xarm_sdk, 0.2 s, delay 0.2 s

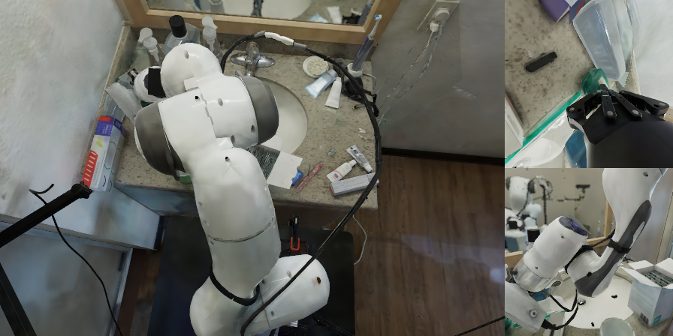R 590 432 44, 42 49 -77, 52 56 64, 0. Camera 43 26 909, 33 1 -94, 8 -100 1
arm.set_servo_cartesian([590.3, 431.6, 43.9, 139.9, -1.1, 138.2])
arm.set_gripper_position(0)

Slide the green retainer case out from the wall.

arm.set_servo_cartesian([567.2, 419.4, 35.4, 143.7, 0.1, 139.8])
arm.set_gripper_position(3)
